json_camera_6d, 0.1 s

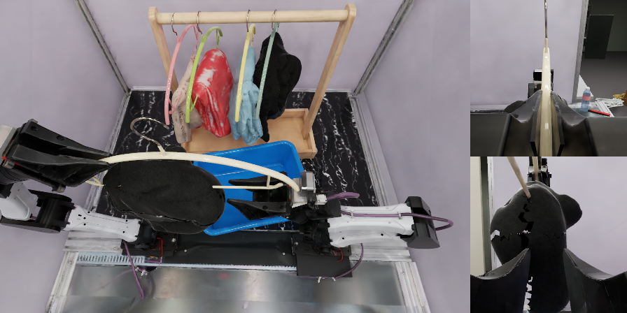R 2 73 546, -72 -39 -58, 8 -87 49, 39. L -210 4 400, 91 -17 -38, -5 86 -50, 11. Camera 972, -1 -50 -87
{"right": {"position": [0.002, 0.073, 0.546], "rotation": [0.692, -0.308, -0.653, 0.079, -0.867, 0.493], "gripper": 0.039}, "left": {"position": [-0.210, 0.004, 0.400], "rotation": [-0.417, -0.475, -0.775, -0.051, 0.863, -0.502], "gripper": 0.011}}

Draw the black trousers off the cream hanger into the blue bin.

{"right": {"position": [0.017, 0.072, 0.542], "rotation": [0.720, -0.311, -0.620, 0.060, -0.862, 0.503], "gripper": 0.039}, "left": {"position": [-0.220, 0.005, 0.401], "rotation": [-0.428, -0.473, -0.770, -0.054, 0.864, -0.501], "gripper": 0.000}}
